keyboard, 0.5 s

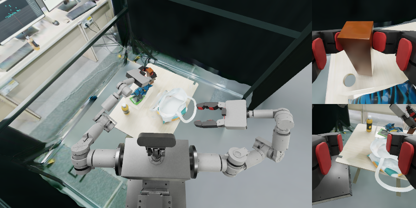R 271 979 436, -85 49 21, 24 0 97, 106. L -52 1187 977, 50 52 70, 75 15 -65, 23. Camera 1346, -1 88 47, 100 1 0

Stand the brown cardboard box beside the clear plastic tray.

L> f15 s1 x9
